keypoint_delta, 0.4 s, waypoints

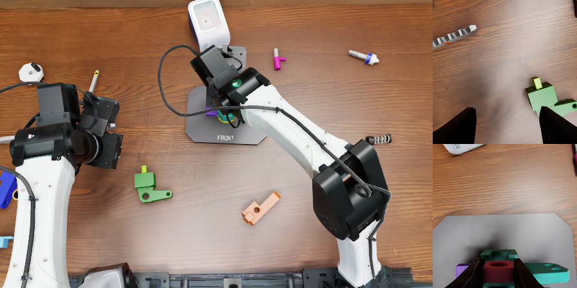R 29 787 394, 2 86 50, 100 1 -6, 24. L -230 730 233, 7 95 30, 97 0 -22, 50. Camera 896, 0 95 31, 100 0 0

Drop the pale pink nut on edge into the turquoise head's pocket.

R501505501523502496476501499 L500500500505499498496499501
